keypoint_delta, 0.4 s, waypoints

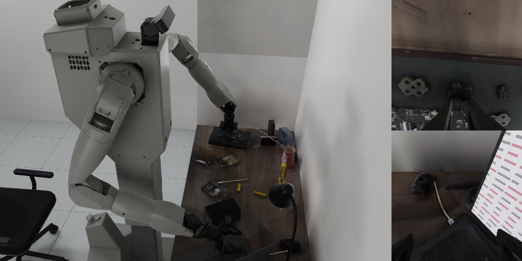R 175 1219 982, 93 35 -10, -11 0 -99, 89. L 192 1280 1800, 0 100 1, -98 -1 20, 16. Base. Camera 1334, 0 56 83, 100 0 0

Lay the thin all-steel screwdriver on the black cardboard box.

R500500499499501501500501501 L499502499491499502510499498 B500501500
